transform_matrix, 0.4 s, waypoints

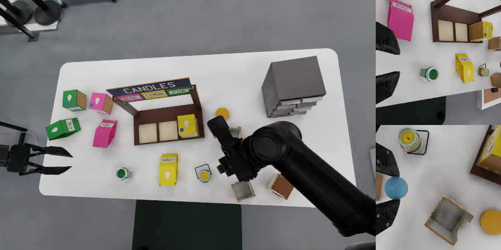R 364 -227 73, 3 5 -100, 49 -87 -3, 38. L 348 317 157, 2 -64 -77, -100 -4 0, 30. Camera 305 -201 861, 24 16 -96, 4 -99 -15
right matrix: 0.869 0.494 0.031 0.364 0.492 -0.869 0.051 -0.227 0.052 -0.029 -0.998 0.073; gripper: 0.038
left matrix: 0.031 -0.999 0.024 0.348 -0.765 -0.039 -0.643 0.317 0.644 0.002 -0.765 0.157; gripper: 0.030

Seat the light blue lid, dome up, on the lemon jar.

right matrix: 0.918 0.395 0.027 0.340 0.394 -0.918 0.051 -0.134 0.045 -0.036 -0.998 0.119; gripper: 0.000
left matrix: 0.032 -0.999 0.023 0.347 -0.765 -0.039 -0.643 0.318 0.643 0.003 -0.766 0.157
